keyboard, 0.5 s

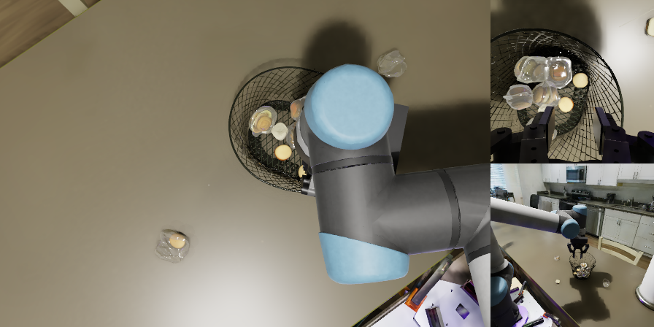R 96 850 123, 0 100 0, -22 0 -98, 33. Camera 1004, 0 99 13, 100 0 0

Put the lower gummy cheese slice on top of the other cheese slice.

> a13 f21 w18
